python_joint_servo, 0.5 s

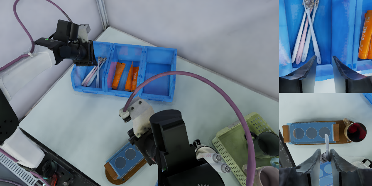R joints 49 94 98 -54 -14 -16, 244 19 266, 24 63 -74, 94 -34 1, 16. L joints 14 104 82 -32 3 -14, 440 398 137, 60 8 -80, 39 -90 20, 26. Camera 149 -28 770, 38 24 -89, 52 -86 -2
right.servo_j([0.858, 1.632, 1.705, -0.948, -0.241, -0.287])
right.gripper.move(0.016)
left.servo_j([0.246, 1.811, 1.425, -0.553, 0.059, -0.241])
left.gripper.move(0.026)

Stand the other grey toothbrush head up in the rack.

right.servo_j([0.861, 1.613, 1.719, -0.946, -0.234, -0.286])
right.gripper.move(0.000)
left.servo_j([0.233, 1.981, 1.423, -0.530, 0.005, -0.365])
